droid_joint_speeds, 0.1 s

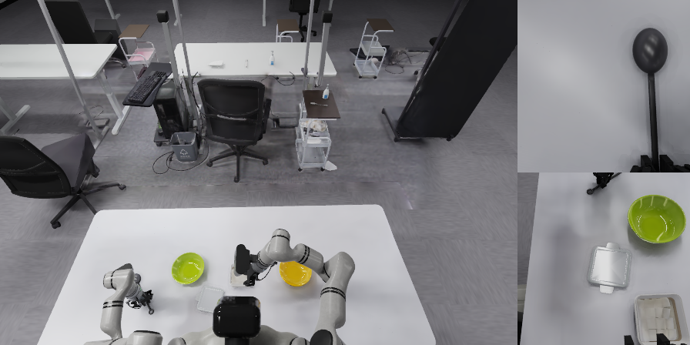R joints 64 93 -105 -102 -101 -99 167, 274 -8 206, -1 34 -94, 100 1 0, 30. L joints -5 -92 79 86 140 96 -209, 235 439 10, 3 3 -100, 60 -80 0, 14. Camera -74 -48 1248, 65 -1 -76, 0 -100 1

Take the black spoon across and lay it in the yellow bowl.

[0.00, 0.00, 0.00, 0.00, 0.00, 0.00, 0.00, 0.51, -0.01, 0.00, 0.01, -0.04, 0.00, -0.03, 0.01, 0.87]
